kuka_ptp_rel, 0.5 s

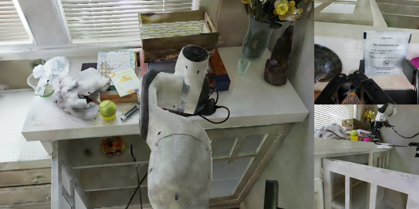R joints -17 16 -9 -92 8 123 -21, 655 -283 39, 26 -3 -96, 13 99 1, 62. Camera 93 -17 757, 63 -21 -74, -31 -95 0

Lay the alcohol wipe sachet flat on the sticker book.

PTP_REL {A1 3.89, A2 0.64, A3 2.04, A4 7.52, A5 -0.33, A6 -2.49, A7 3.29}
GRIP(21.9)
